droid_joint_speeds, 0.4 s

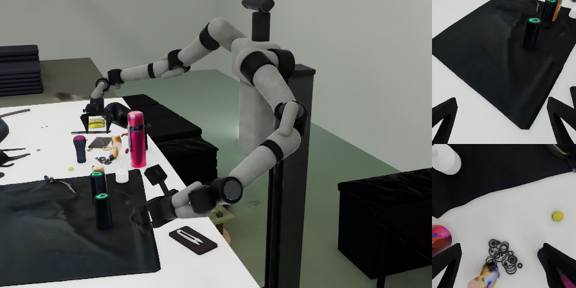R joints -34 44 -8 -48 -20 -11 -82, 540 -469 169, 10 31 -94, 94 -33 -1, 80. L joints -8 66 -9 -74 44 -16 -73, 518 393 219, 45 -78 -43, -87 -50 0, 89. Torso joints 700. Base. Camera 731 1531 824, -31 -89 -34, -94 33 0

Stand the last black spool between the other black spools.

[0.29, 0.68, -0.26, -0.24, 0.55, -0.07, 0.20, 0.11, 0.00, 0.00, 0.00, 0.00, 0.00, 0.00, 0.00, 0.00, 0.000, 0.000, 0.000, 0.000]
